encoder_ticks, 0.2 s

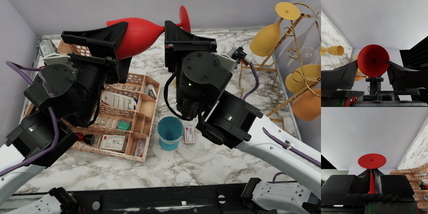R joints 52 80 81 1 56 87, 355 -49 448, 100 -7 -1, -2 -2 -100, 10. L joints -44 69 72 -4 -28 -90, 331 62 441, 97 -26 -1, 1 -2 100, 87. Camera 17 -9 797, 40 -1 -92, -5 -100 -1
2642,2959,2965,2057,2684,3042,10,1548,2830,2862,2006,1728,1026,87

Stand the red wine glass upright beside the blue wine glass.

2640,2961,2965,2059,2682,3041,0,1555,2832,2876,2002,1733,1020,87
